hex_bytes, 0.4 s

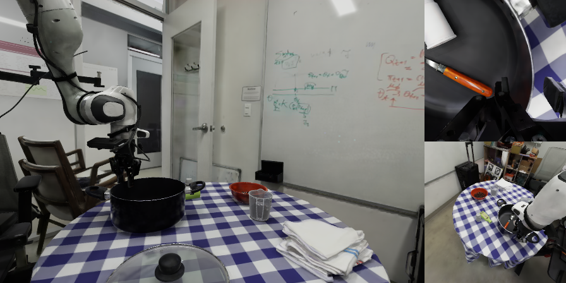R -312 238 739, 1 100 1, -91 0 41, 41. Camera 338, 0 10 99, 100 -3 0

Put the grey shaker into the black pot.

53C72F68B7A27485356A3
